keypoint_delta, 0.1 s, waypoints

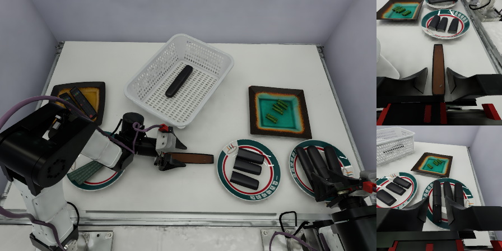R 386 621 176, -16 17 97, 99 0 17, 43. L -11 688 258, 96 26 -3, -4 2 -100, 54. Camera 707, 1 88 47, 100 -1 0

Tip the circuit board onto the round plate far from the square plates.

R503496500505502501497501500 L498502500498502490501506499
